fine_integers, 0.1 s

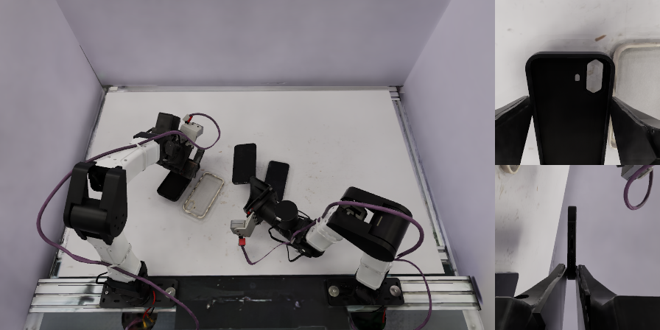R 285 -7 114, 70 68 -19, 8 19 98, 8. L 368 213 56, 38 -21 -90, -46 -89 1, 75. Camera -165 3 966, 52 1 -86, -1 -100 -1
28535,-689,11432,7316,19446,15513,775,36812,21270,5630,28729,-6950,6484,7523

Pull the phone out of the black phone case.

28535,-689,11432,7316,19446,15512,0,35591,19076,5326,28805,-6875,6435,3517
